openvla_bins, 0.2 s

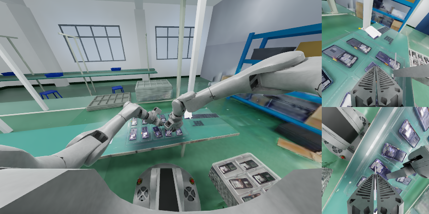R 94 188 744, -3 62 78, -68 -59 44, 7. L 60 171 811, 68 44 58, 59 14 -80, 0. Base. Camera 586, -2 -86 -50

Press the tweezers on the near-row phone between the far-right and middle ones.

127 123 122 128 127 125 0 124 121 123 128 129 129 0 128 128 128
